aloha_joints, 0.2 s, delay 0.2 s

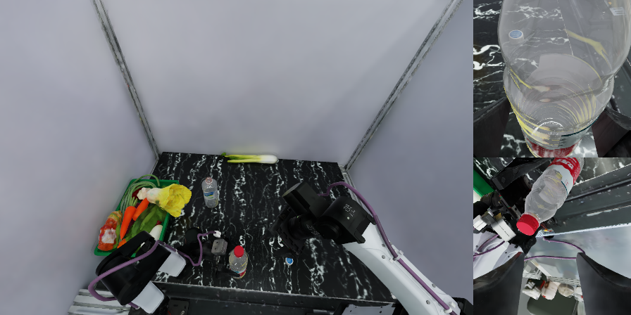R joints 46 82 99 -84 -9 84, 157 -55 290, 17 38 -91, -55 -73 -41, 52. L joints -30 92 12 70 66 8, 156 38 91, -11 -99 -7, -99 11 2, 76. Camera -64 42 868, 70 4 -72, 7 -100 1
[-0.528, 1.604, 0.213, 1.218, 1.154, 0.134, 0.86, 0.800, 1.427, 1.726, -1.463, -0.149, 1.460, 0.59]

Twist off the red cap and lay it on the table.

[-0.535, 1.535, 0.213, 1.166, 1.140, 0.128, 0.16, 0.800, 1.427, 1.726, -1.463, -0.149, 1.460, 0.59]
